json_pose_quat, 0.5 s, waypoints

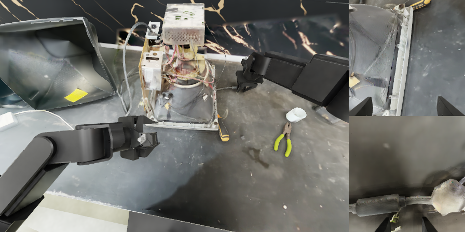R 669 -295 15, 1 0 -100, -2 -100 0, 27. L 378 82 165, 39 -67 -63, -88 -7 -47, 55. Base. Camera 220 27 540, 50 0 -87, 0 -100 0
{"right": {"position": [0.669, -0.295, 0.015], "rotation": [0.001, -1.000, 0.008, -0.007], "gripper": 0.027}, "left": {"position": [0.378, 0.082, 0.165], "rotation": [0.085, 0.598, -0.675, 0.424], "gripper": 0.055}, "base": [0.000, 0.000, 0.000]}

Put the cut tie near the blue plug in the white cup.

{"right": {"position": [0.667, -0.285, 0.018], "rotation": [0.002, -1.000, 0.007, -0.007], "gripper": 0.028}, "left": {"position": [0.378, 0.083, 0.165], "gripper": 0.056}, "base": [0.000, 0.000, 0.001]}
